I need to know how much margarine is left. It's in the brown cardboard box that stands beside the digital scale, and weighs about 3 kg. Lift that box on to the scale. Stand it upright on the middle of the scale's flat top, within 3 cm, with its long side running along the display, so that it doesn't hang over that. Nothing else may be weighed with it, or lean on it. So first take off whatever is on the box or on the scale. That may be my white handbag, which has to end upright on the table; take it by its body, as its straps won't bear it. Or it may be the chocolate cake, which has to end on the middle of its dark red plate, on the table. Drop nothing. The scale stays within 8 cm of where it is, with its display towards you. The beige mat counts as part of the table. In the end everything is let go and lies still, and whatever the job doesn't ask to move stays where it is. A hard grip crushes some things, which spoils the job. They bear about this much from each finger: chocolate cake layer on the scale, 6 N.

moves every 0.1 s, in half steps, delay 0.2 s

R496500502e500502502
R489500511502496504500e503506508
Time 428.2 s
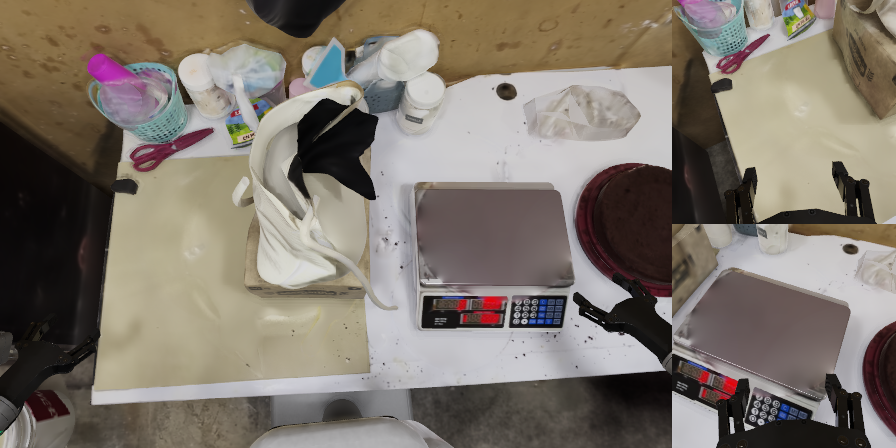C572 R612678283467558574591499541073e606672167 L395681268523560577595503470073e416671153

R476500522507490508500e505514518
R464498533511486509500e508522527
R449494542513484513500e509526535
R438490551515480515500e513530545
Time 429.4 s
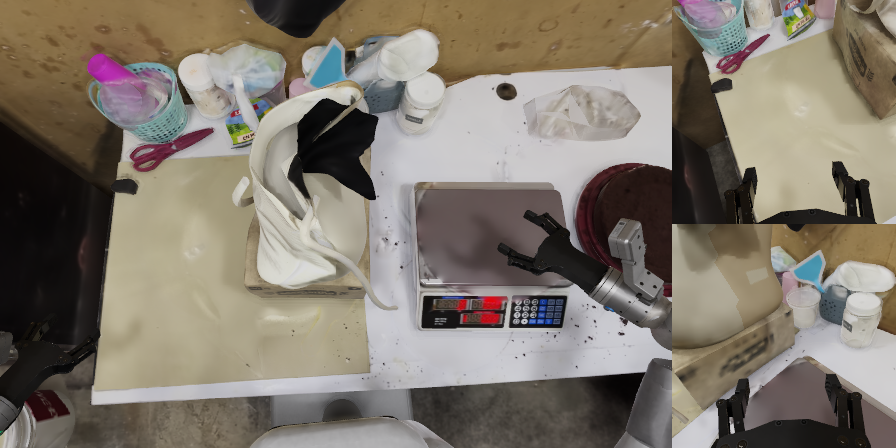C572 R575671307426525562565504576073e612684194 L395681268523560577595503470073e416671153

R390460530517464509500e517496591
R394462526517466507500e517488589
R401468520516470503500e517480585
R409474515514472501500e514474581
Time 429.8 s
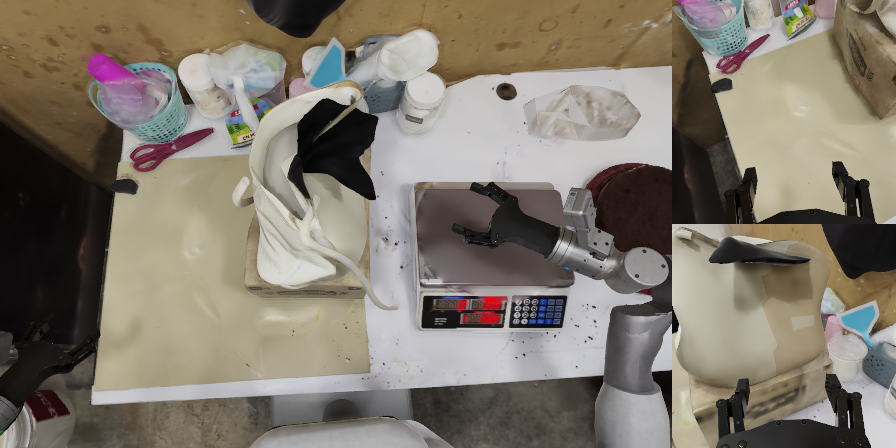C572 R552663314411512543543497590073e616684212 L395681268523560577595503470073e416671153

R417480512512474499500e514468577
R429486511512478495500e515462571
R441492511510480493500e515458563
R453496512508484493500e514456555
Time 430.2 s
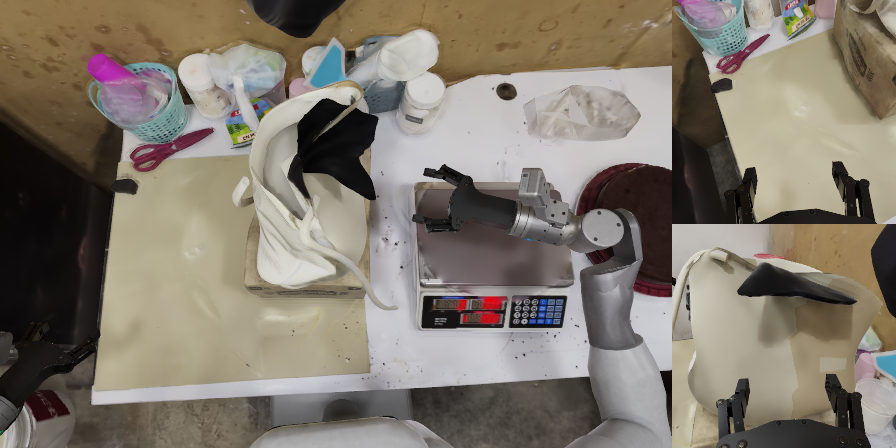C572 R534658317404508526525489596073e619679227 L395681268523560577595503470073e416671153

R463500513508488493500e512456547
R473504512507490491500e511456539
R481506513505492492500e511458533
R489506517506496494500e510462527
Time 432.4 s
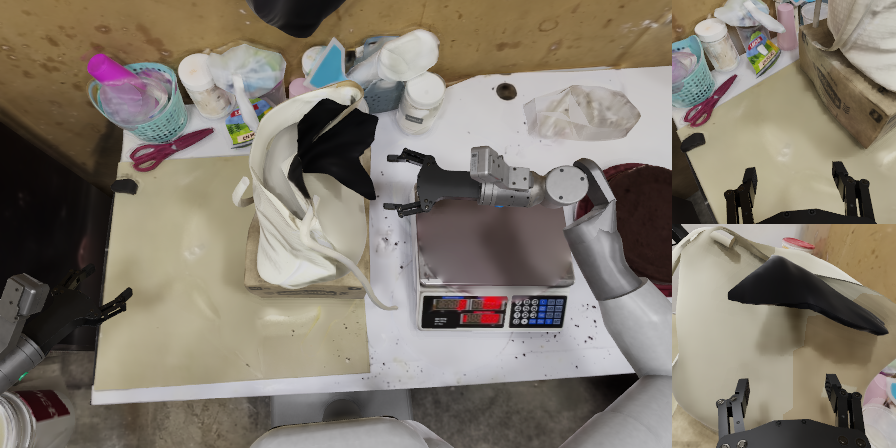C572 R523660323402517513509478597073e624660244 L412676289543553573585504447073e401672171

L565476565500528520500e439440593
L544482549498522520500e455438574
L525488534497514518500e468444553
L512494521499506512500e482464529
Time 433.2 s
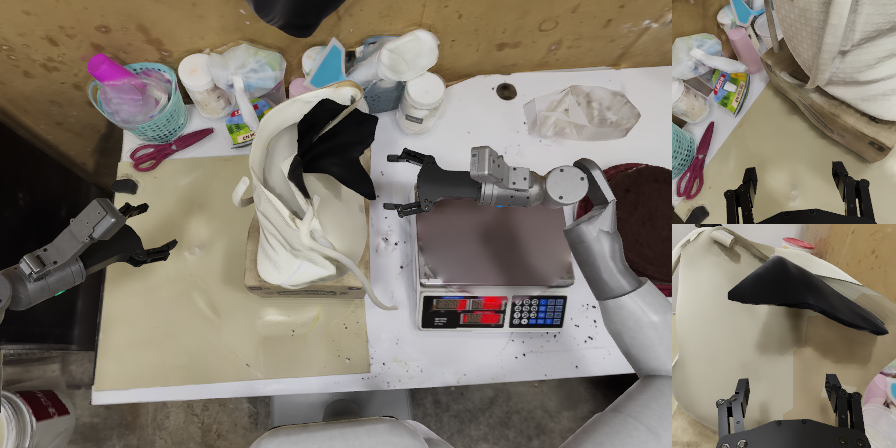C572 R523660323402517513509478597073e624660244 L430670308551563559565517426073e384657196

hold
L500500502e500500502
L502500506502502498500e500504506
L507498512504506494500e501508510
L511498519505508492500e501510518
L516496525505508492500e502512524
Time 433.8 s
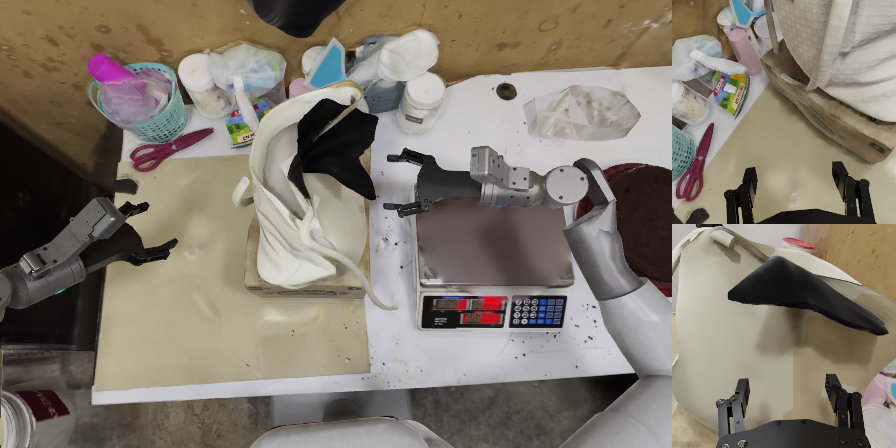C572 R523660323402517513509478597073e624660244 L430670309552562559564517425073e384657197

L522494528505510492500e502512532
L527492532507514491500e503512536
L529492534509516491500e503512540
L531492536510516493500e503508544
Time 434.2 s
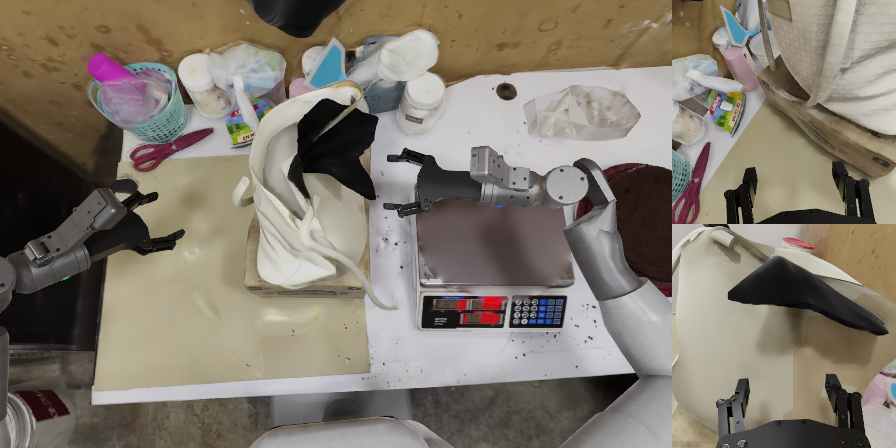C572 R523660323402517513509478597073e624660244 L434670314560557557560516421073e384659202

L533492538510516495500e504504548
L537490537510518497500e504498552
L537490537510520499500e504494552
L535490535510520501500e504488552
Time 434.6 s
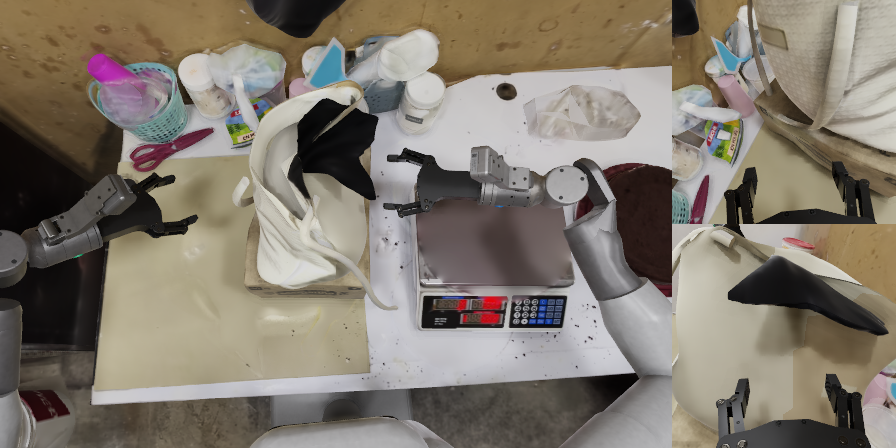C572 R523660323402517513509478597073e624660244 L440668320569550552551518416073e384660211

L531490534510518503500e504484548
L528490530508516505500e503480544
L524492526508514505500e503478540
L520492525509512507500e503478536
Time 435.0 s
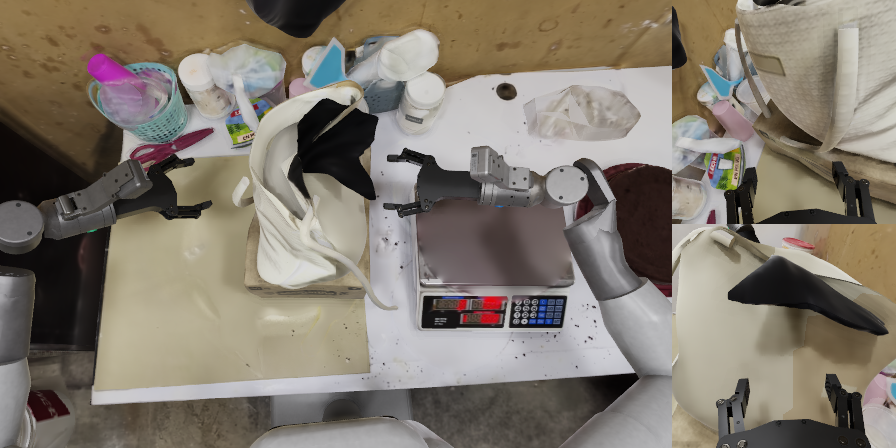C572 R523660323402517513509478597073e624660244 L447667327575548546539524411073e385658220

L514494521507512508500e502478532
L511494515504510506500e502480526
L505496512504506506500e501486518
L505496508e501492510
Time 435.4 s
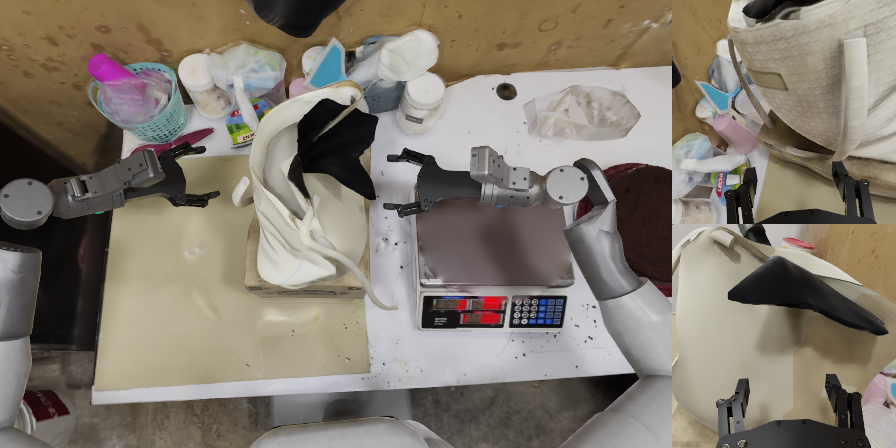C572 R523660323402517513509478597073e624660244 L451666331576549542530530409073e385654227

L502498504e500496506
hold
hold
hold
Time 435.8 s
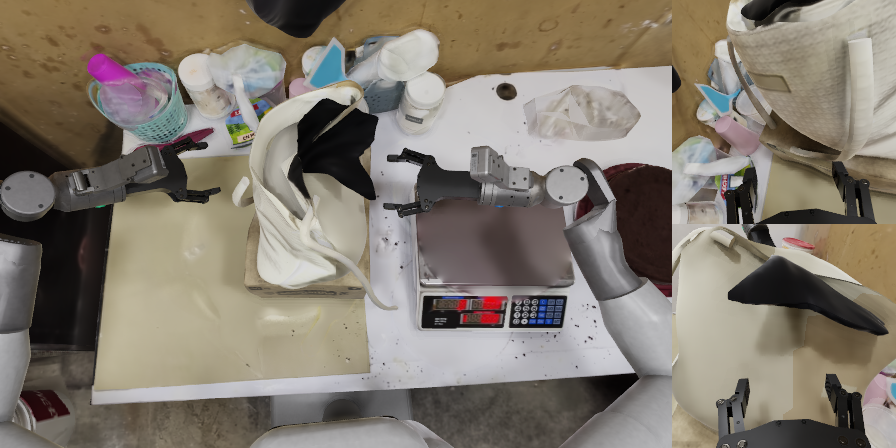C572 R523660323402517513509478597073e624660244 L451666332576550541527532409073e386652229

hold
R490502503500500500460 L514500501500500500460
R482502503500500500460 L526500500500500500460
R478504504500498500460 L530502498500500500460
R480504504500498500460 L526502498500500500460
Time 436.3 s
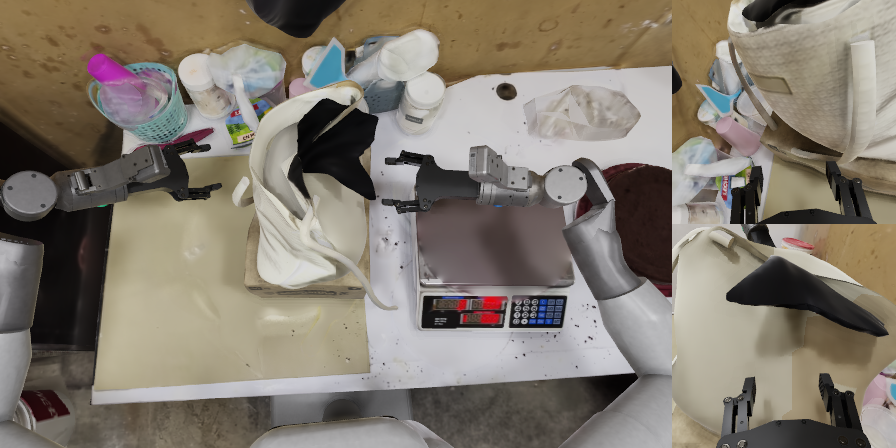C572 R522660323402517513509478597051e624661245 L452665333576550541528532409051e386652229

R482504503500498500471 L524504496498500500471
R482502503500498500487 L524504496498500500487
R486502503 L520504498
R488502503 L518504499e498492500
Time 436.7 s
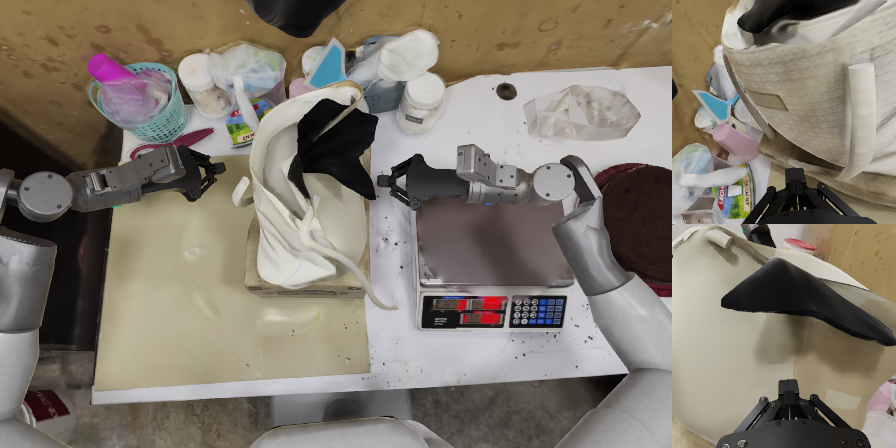C572 R518661324402517511507477597000e622662247 L457665333576550541528532410000e386653230

R488504503 L518504499e498492498
R486504503 L516500497500498502500
R488504501 L514500497
R490502503 L514500497
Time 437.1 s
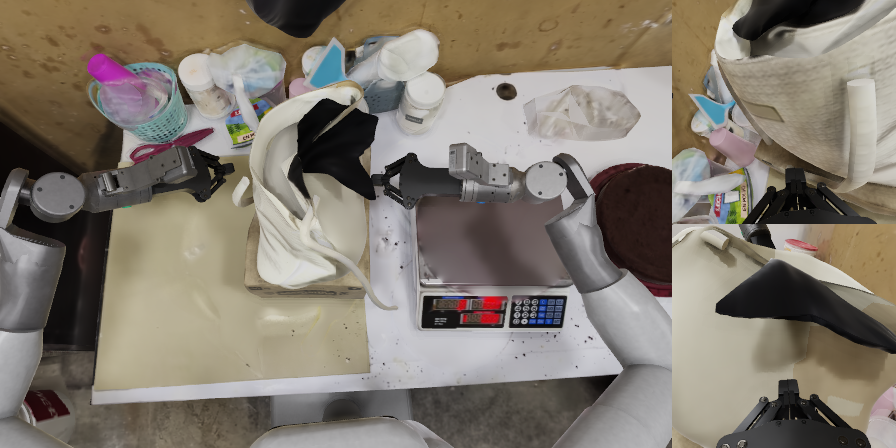C572 R516661324402517511507477597000e620663249 L461666333576550542529532410000e386652231

R490502503 L512502499
R494502500 L510502499
R494502500 L508502499
R492502501 L508502499
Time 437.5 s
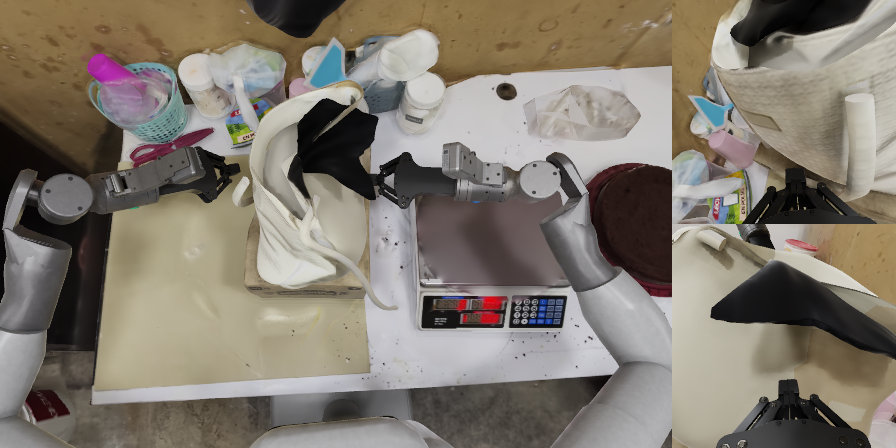C572 R514661325402517511507477597000e619663250 L463666332575550542529532410000e387652231

R490502501 L510500499
R492502501 L508500499
R494502500 L506500498
R494502500 L506502498
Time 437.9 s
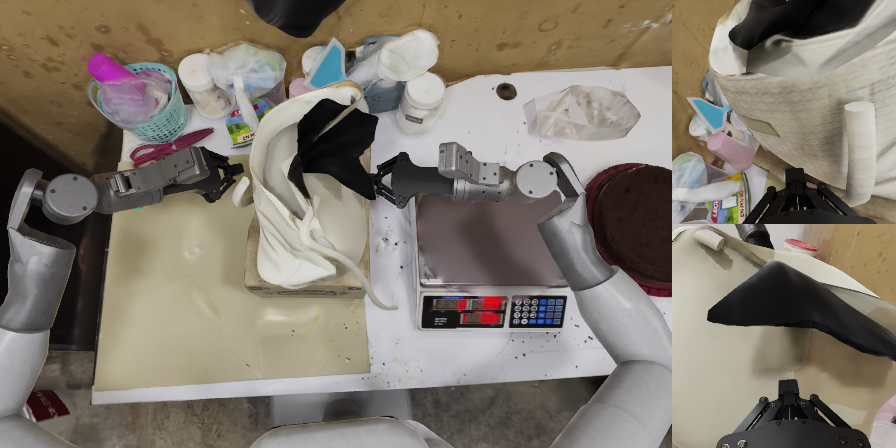C572 R513661325402517511507477597000e619664250 L465666332576550542529532410000e387653232

R496502498 L506502498
R494502498 L506502498
R494502498 L506502498
R494502498 L506502498
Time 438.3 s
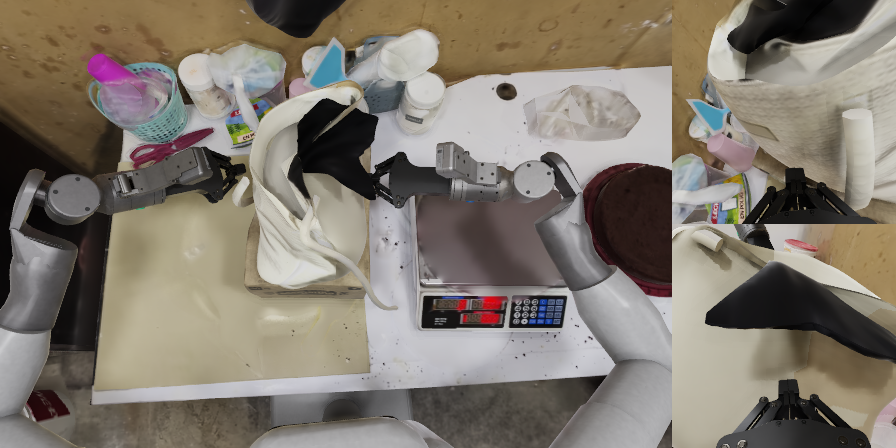C572 R512661325402517511507477597000e618664251 L465666332575550542529532410000e387653232

R494502496 L506502498
R492502497 L508502497
R492502495 L508502497
R492502495 L508502497
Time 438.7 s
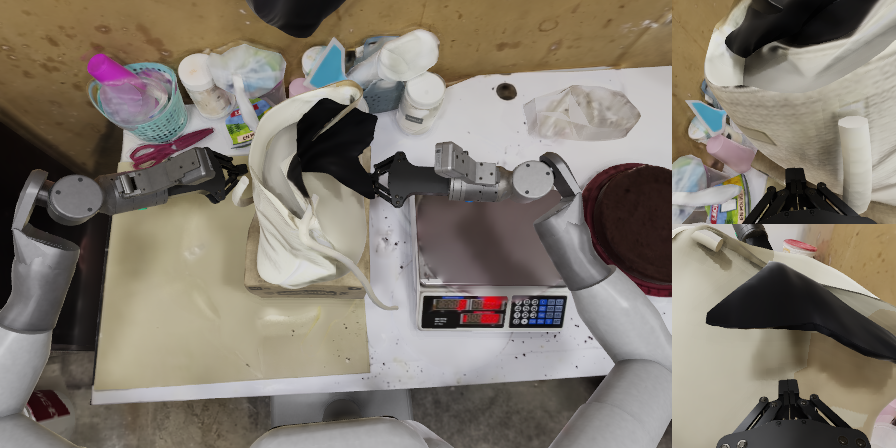C572 R511661325402517512508477597000e618664251 L466666332575550542529532410000e387653232

R489504493 L506502498
R489504493 L506502498
R491504493 L504502498
R491504491 L504502498
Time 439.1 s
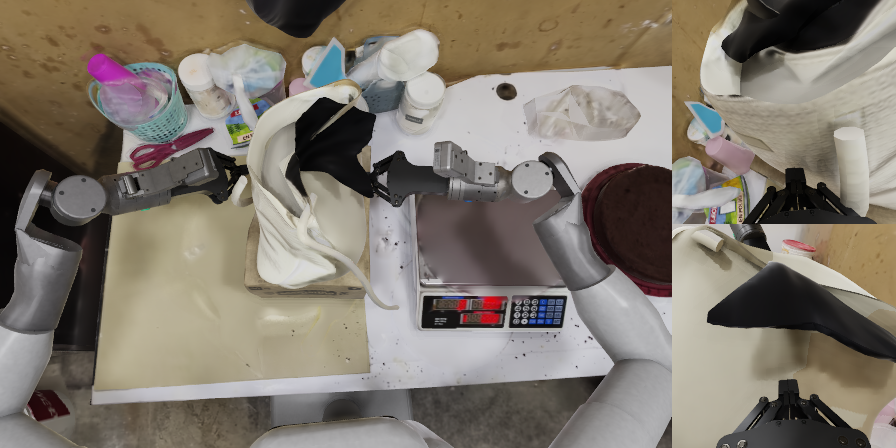C572 R511661325402516512508477597000e618664251 L467666332575550542529532410000e387653232

R491504491 L504502498
R491504491 L504502498
R491504491 L504502498
R491504491 L504502498
R491504491 L504502498
R491504491 L504502498
R491504491 L504502498
R491504491 L504502498
R491504491 L504502498
R491504491 L504502498
R491504491 L504502498
R491502485 L511500491
R490502477 L521498484
R488500475 L525498482
R484496477498494502500 L527496480
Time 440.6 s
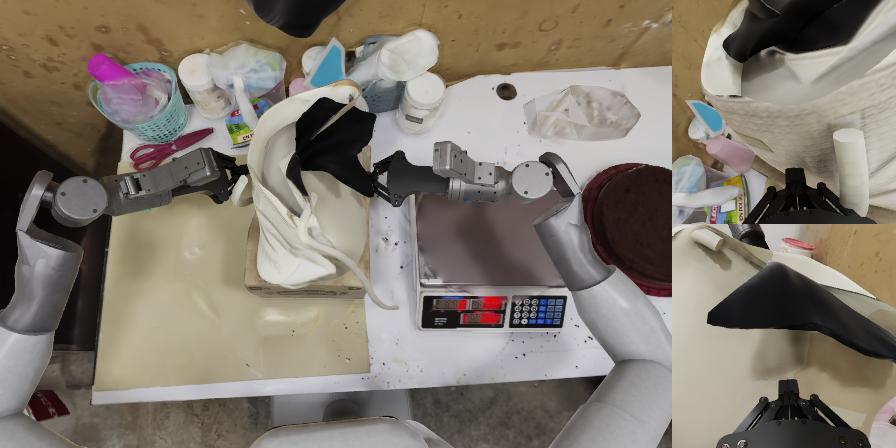C572 R511661325402517513509477597000e618664251 L468666332574551543530532410000e387653232

R480492477498494502500 L531496480
R478490476500494502500 L536494475500506496500
R478488474500492502500 L536492475500508496500
R476486474500492504500 L538490475500510496500
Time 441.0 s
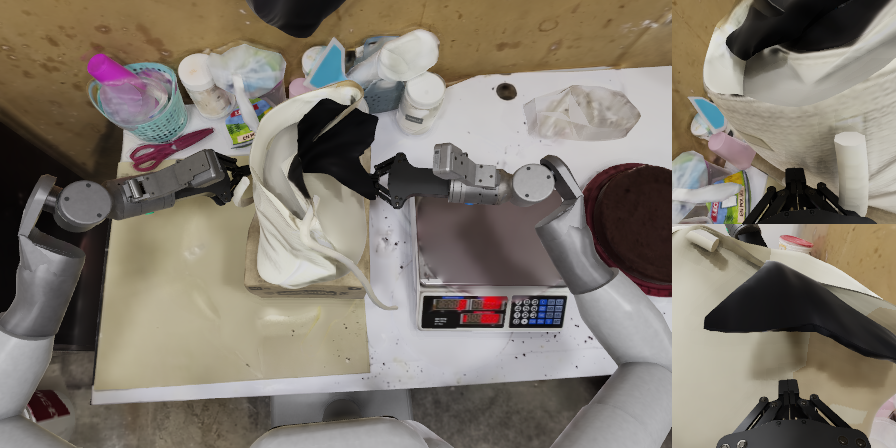C572 R512661325403518514510478597000e619664250 L468666332572552546533533411000e387653232

R476482474500492504500 L538484475500512496500
R476476474500492504500 L538480475500512496500
R478470476502492504500 L536472475500512494500
R478462476502492506500 L536466477502512494500
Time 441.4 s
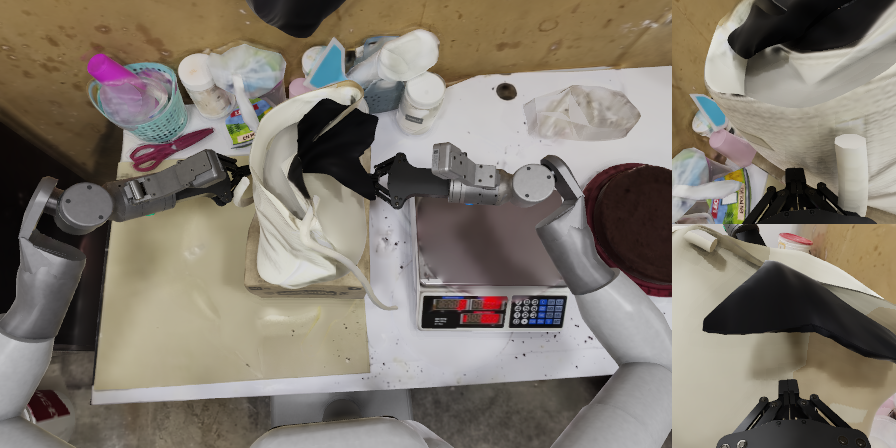C572 R512661325403519515510478597000e619663250 L468665331571552547534533412000e387653231

R474458472502492506500 L532458473502512494500
R470456470502492504500 L528454472502512494500
R467456468502490504500 L526454470502512494500
R467454468502490506500 L524456470502512496500
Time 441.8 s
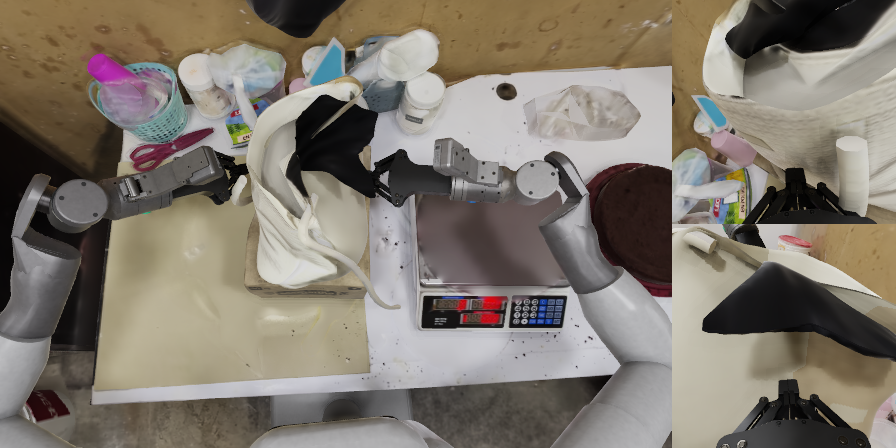C572 R511657324403519515510478597000e620662250 L467662331571553546534532412000e387652232

R465456467502492506500 L522456470502512496500
R465456467502492506500 L522454472502512496500
R469466468502490504500 L526464474502512494500
R465474465502490504500 L520476470502510496500
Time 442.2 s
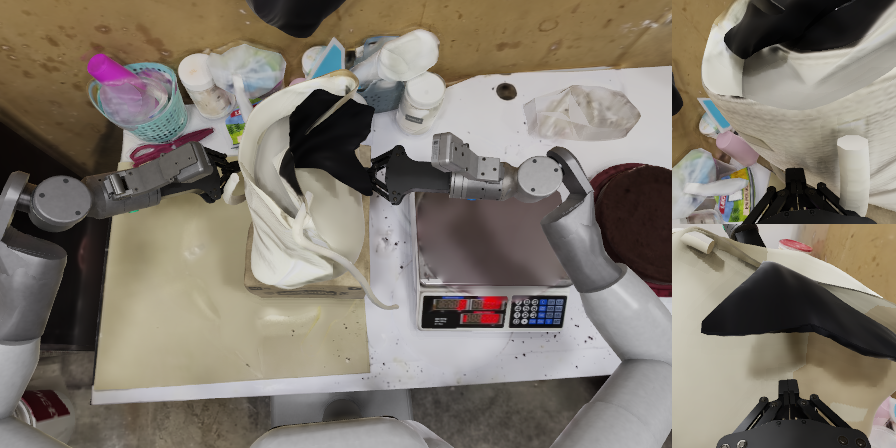C572 R509652323403519515510478597000e619661251 L466656329571553546533533411000e386650231

R457482459500490504500 L511484463502510496500
R452484455500490504500 L507486461502510496500
R454486455500490504500 L507486461502512496500
R454486455502492504500 L509484461502512498500
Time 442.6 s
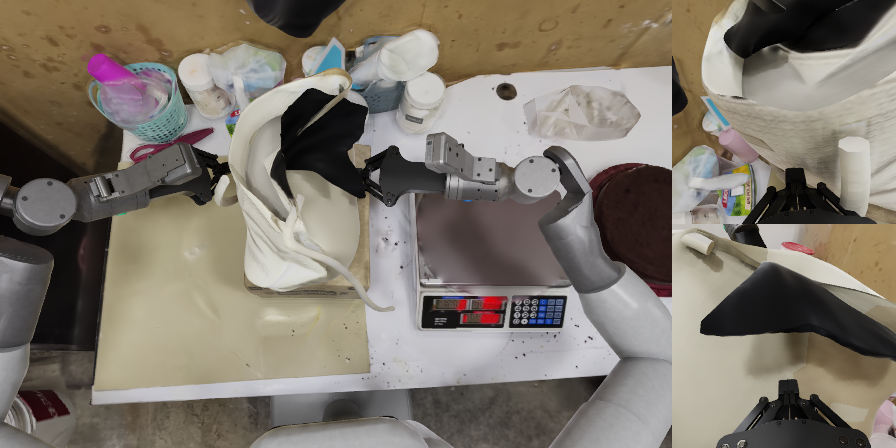C572 R506650321403520514510478597000e619661252 L463654327571553547534533412000e385648229

R454488455500492504500 L507484461502510498500
R456490455500490504500 L509484461502510496500
R457490457500490504500 L509486461502512496500
R457490457500492504500 L509486461502512498500
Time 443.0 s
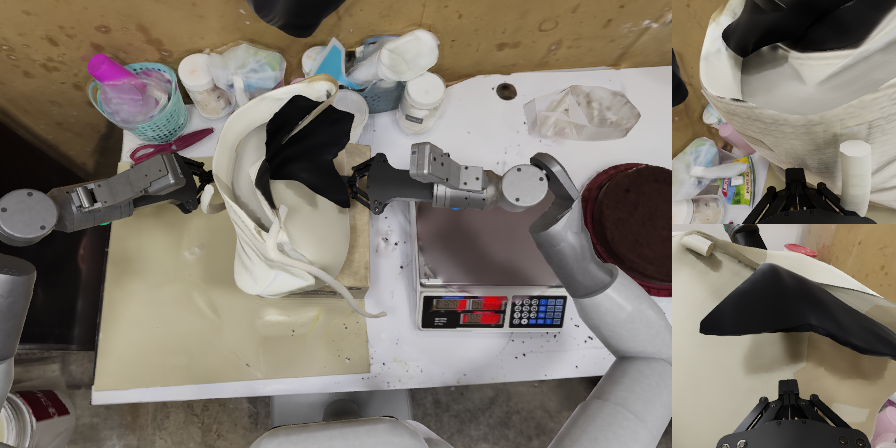C572 R501649318403519514509478597000e618662253 L458654324570554547533533412000e383646223

R456490455500492504500 L509486461502512498500
R458492453500490504500 L509486461502512496500
R458492455500490504500 L507488463502510496500
R456492455500492504500 L507488463502510496500
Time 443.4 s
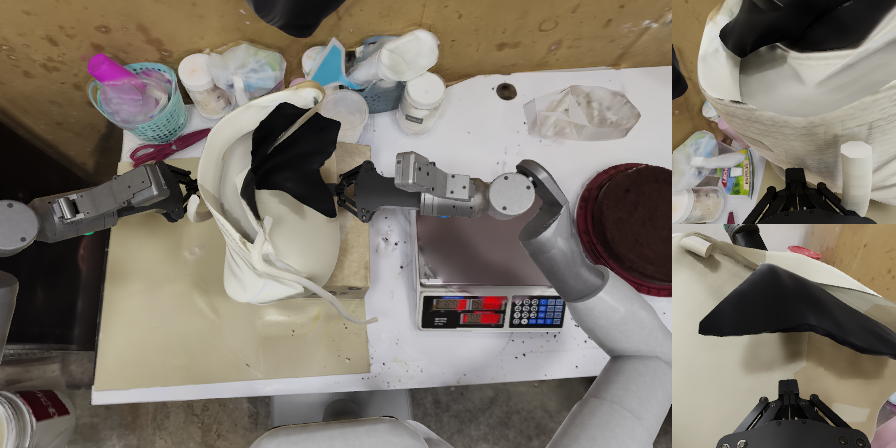C572 R497649314403519513509478597000e617663254 L453654320570554547533534412000e381644218

R459492457500492502500 L509486465502510496500
R460492455500490502500 L509486463502510498500
R459490457502490504500 L509486463504512498500
R459488457502492504500 L509488463502512496500
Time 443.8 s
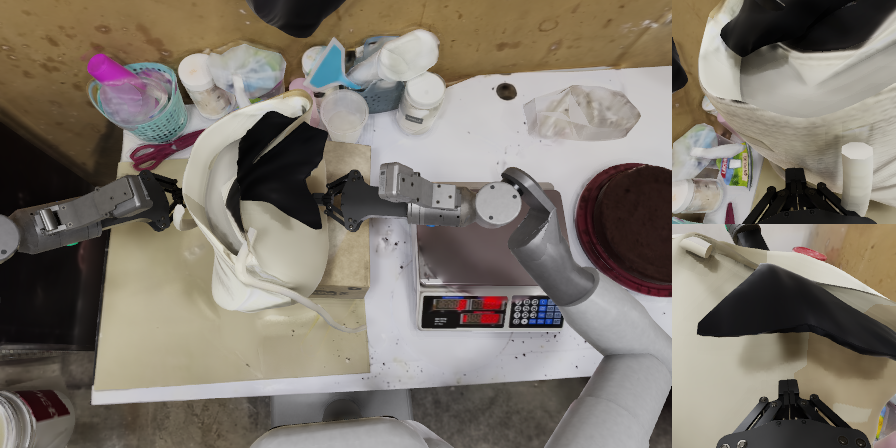C572 R492649311403520513508478597000e615664255 L448654316569555547533534412000e380640212

R459490457500492504500 L509488463502510496500
R458488455500492504500 L507488465502510496500
R458490455500492504500 L507488465502510496500
R461490457500490504500 L510490467502510496500
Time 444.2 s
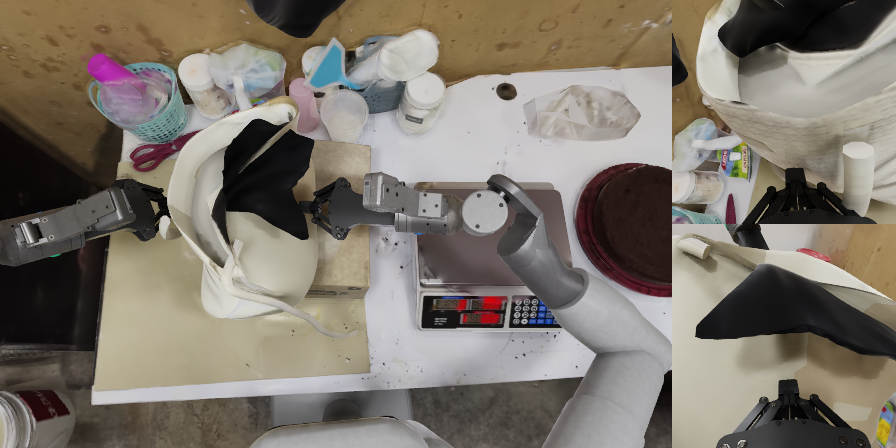C572 R487649307403519512508478597000e613665256 L443654313569555547532535412000e380637206

R461490457500490502500 L510490467502510498500
R461488459502492502500 L509490465500510496500
R461486457502492504500 L509488465500510496500
R460488455500492504500 L508490467502510496500
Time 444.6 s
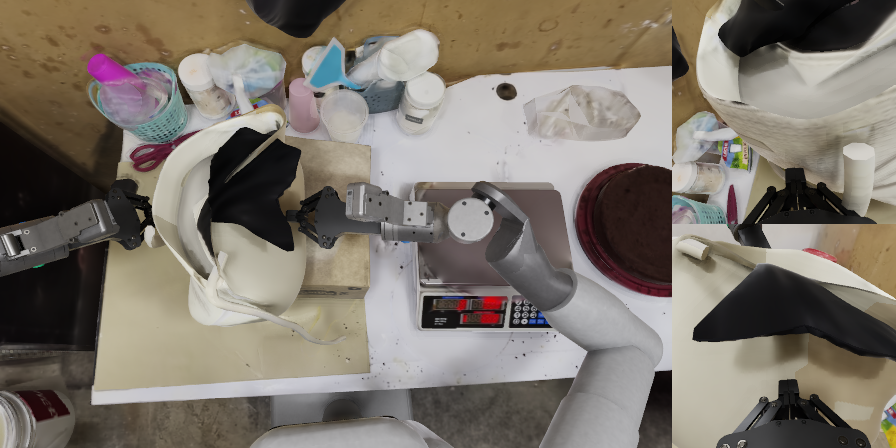C572 R482649304403520511507478597000e611667258 L439654309568556548532536412000e380633200

R460488453500492504500 L508488469502510496500
R458488453500492504500 L508488469502510496500
R461488457500492504500 L508486471502508496500
R461488457502490504500 L508488471502508494500
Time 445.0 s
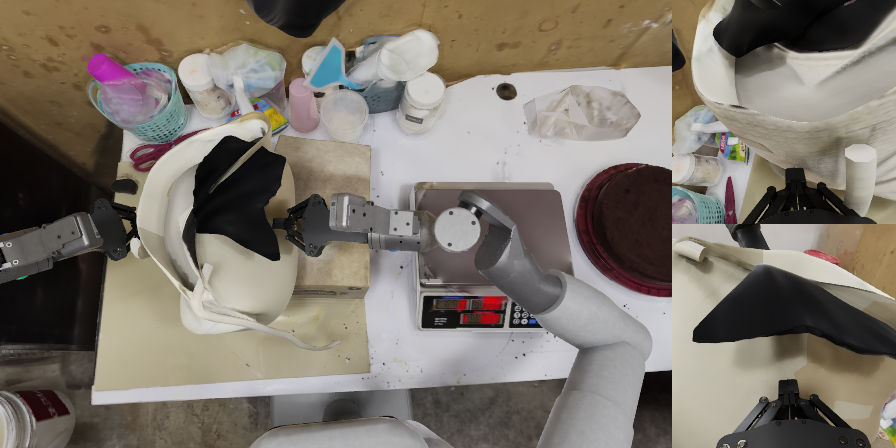C572 R478649301403520512507478597000e608668260 L434654305567557547531536412000e381629195

R463488457502490504500 L508488471502510494500
R460488455500492504500 L508486471502510496500
R460488455500492504500 L506484473504508496500
R460488455500492504500 L506484473504508496500
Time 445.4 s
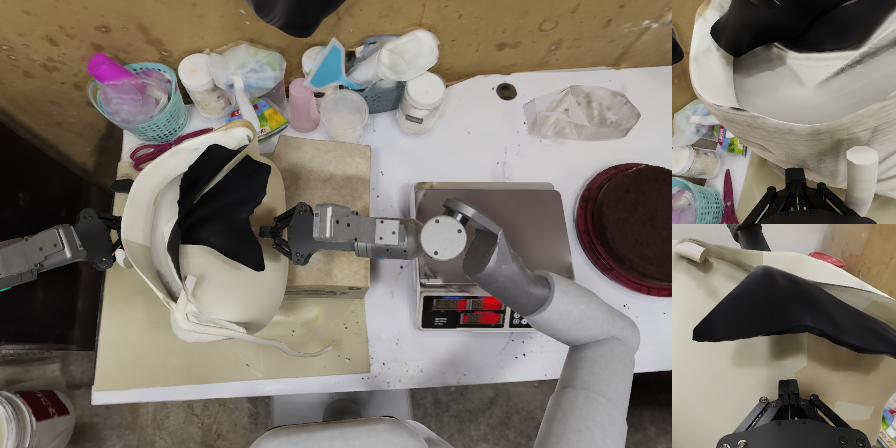C572 R473649297403520511506478597000e605669261 L429654302567558547531536412000e382626190

R461488457500492502500 L508486471504510496500
R463488459500492502500 L510484473504510494500
R463488459502492504500 L508484475502508494500
R463490457502492504500 L508484475502508496500
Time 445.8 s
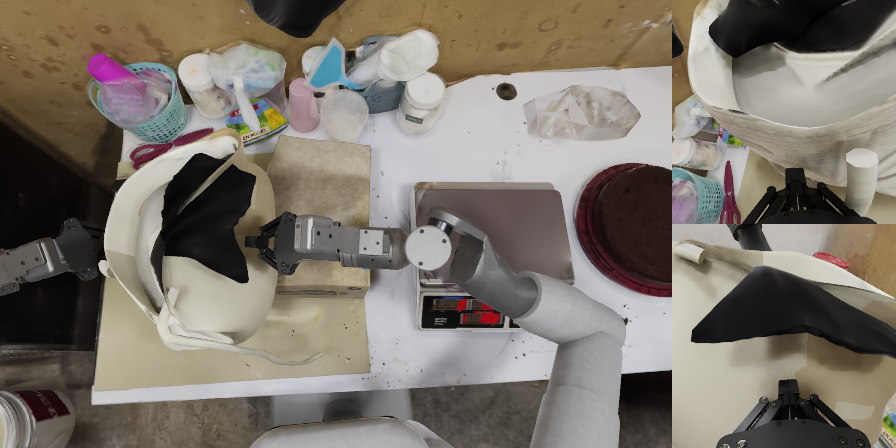C572 R468649294403521510506478597000e601670263 L424654298566558547531537412000e384623186

R462490455500492504500 L506484475504508496500
R463488457500492504500 L506484475504508494500
R463488457500492504500 L506484477504508494500
R463488457500492504500 L506484477504508496500
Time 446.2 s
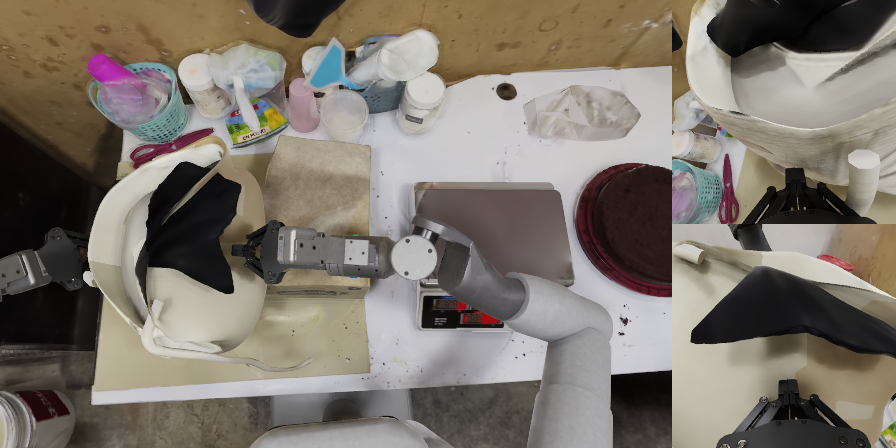C572 R463649290403520510505477597000e597672265 L420654294565559548531537412000e385621183

R465488459500492504500 L506484477504508496500
R465492461500492502500 L508488479504508496500
R465496461500494502500 L508490479504508494500
R463496461500494504500 L506492479504508494500
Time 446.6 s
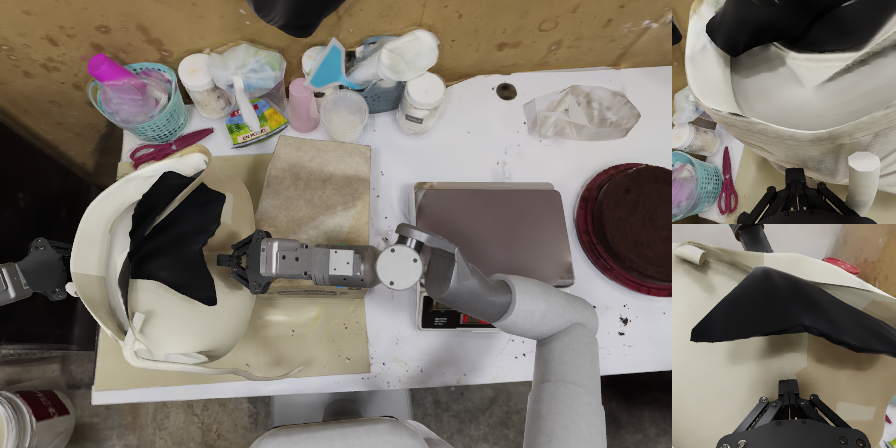C572 R459649287402520509504478597000e593673267 L415654291564560548530537412000e387619180

R463498459500492504500 L506492479504508496500
R465498459500492502500 L506492479504508496500
R465498463498494502500 L506492479504510496500
R465498465498494504500 L509492481504508494500
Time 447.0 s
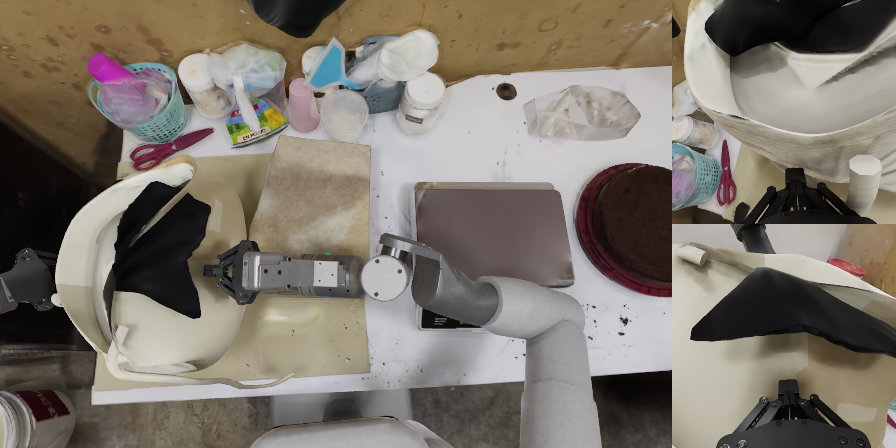C572 R454650283402521508503477597000e589674268 L410656288564560548530538412000e388618178

R469504466500494504500 L511496485504508494500
R469510468 L513502485504508496500
R469510468 L513504485504508496500
R469510468498494504500 L511506487504508496500
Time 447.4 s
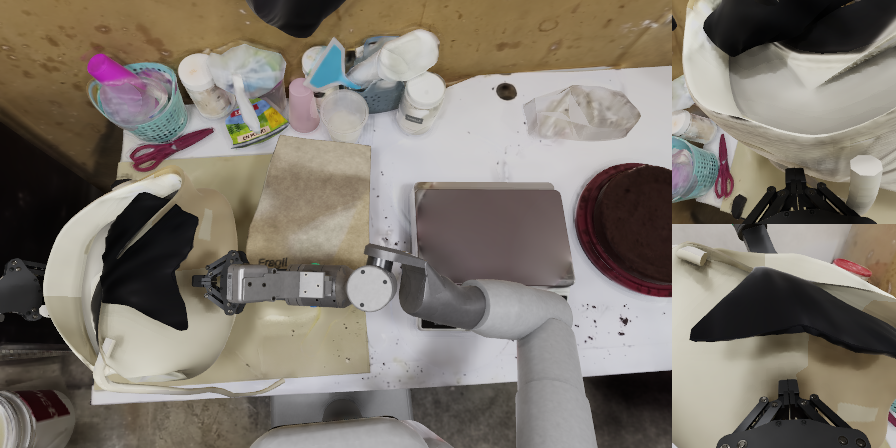C572 R450652280402521508503477597000e585676268 L406658284564560548530538412000e389618176

R469510466498494504500 L511508487504508496500
R469510466498494502500 L511510485504508496500
R469506468498494502500 L513508487504508496500
R472508472 L515508489504508496500
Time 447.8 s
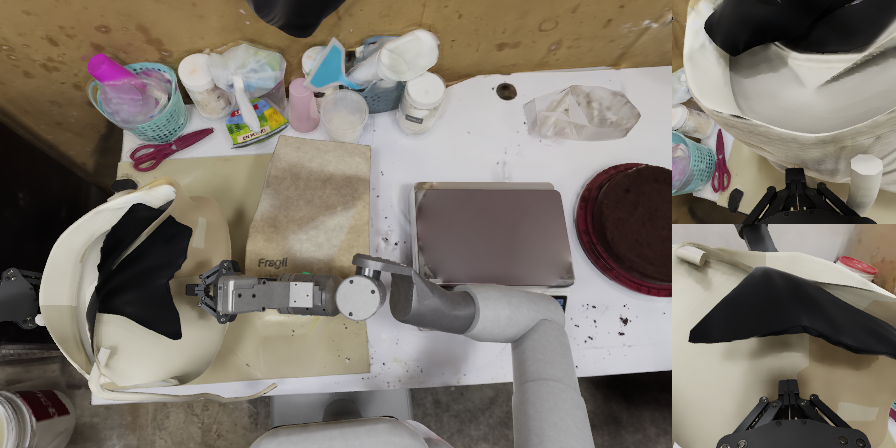C572 R446656277402521507502477597000e583677267 L402661282564561548530538413000e389617175

R474512474 L517510491504508496500
R474514472500496504500 L515514493504508496500
R474514472500496504500 L515514493504508496500
R474514470498494504500 L515514493504506496500
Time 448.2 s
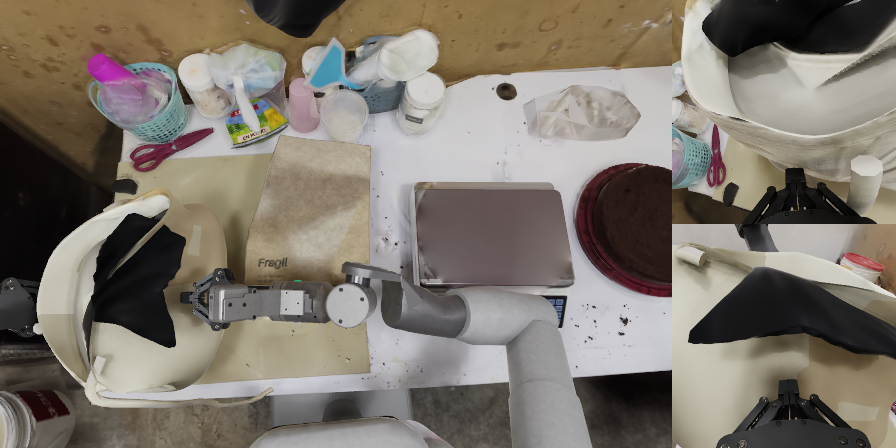C572 R443660275403522507502477597000e581679267 L399666279563561548529538412000e390617174

R476514470498494504500 L517514493504506496500
R476510472498496504500 L517512493504508496500
R476510472498496504500 L517512493506508496500
R474510472498494506500 L518514495506508496500
